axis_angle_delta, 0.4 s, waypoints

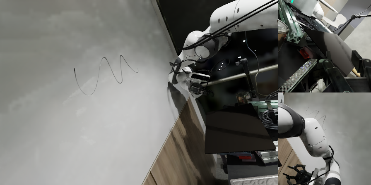R 387 -209 122, -61 79 -10, 59 53 61, 41. Camera 216 595 444, 61 -78 -18, -76 -49 -43

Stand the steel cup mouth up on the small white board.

position: -6.1 -1.6 1.0; rotation: -0.61 0.64 0.47 35.5; gripper: 8.9
